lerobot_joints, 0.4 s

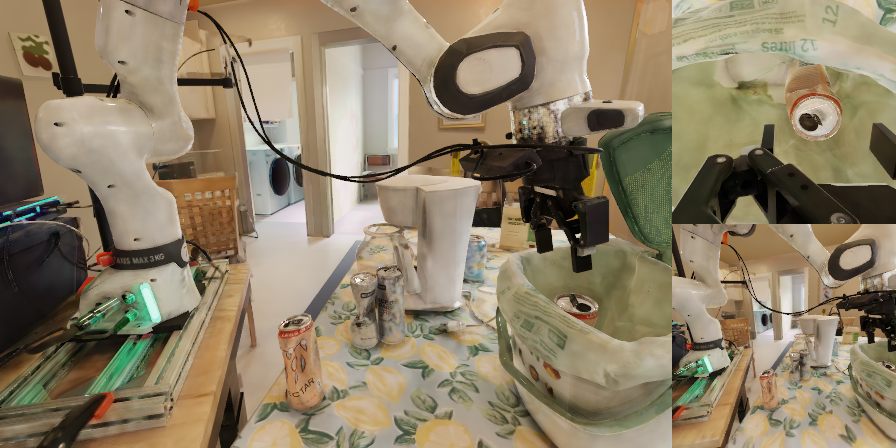R joints -25 25 5 -108 -2 146 -12, 643 -233 239, 20 -5 -98, 10 99 -3, 72. Camera 276 -625 426, 11 96 -27, 99 -13 -5
{"j1.pos": -24.9, "j2.pos": 24.8, "j3.pos": 4.8, "j4.pos": -108.3, "j5.pos": -1.7, "j6.pos": 145.6, "j7.pos": -12.5, "grip.pos": 82}

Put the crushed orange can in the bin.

{"j1.pos": -31.0, "j2.pos": 13.5, "j3.pos": 9.0, "j4.pos": -123.7, "j5.pos": 3.1, "j6.pos": 146.8, "j7.pos": -31.5, "grip.pos": 82}
